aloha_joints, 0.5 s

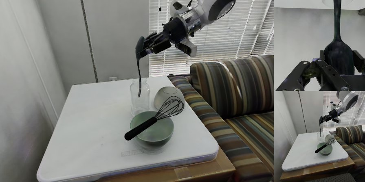R joints 18 36 -30 -105 99 111 -132, 718 92 280, 45 78 -43, -87 49 0, 54. Camera 311 470 448, 65 -56 -51, -67 -74 -4
[0.323, 0.623, -0.522, -1.841, 1.733, 1.936, -2.297, 0.61]

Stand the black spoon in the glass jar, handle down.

[0.294, 0.720, -0.491, -1.810, 1.789, 1.924, -2.366, 0.16]
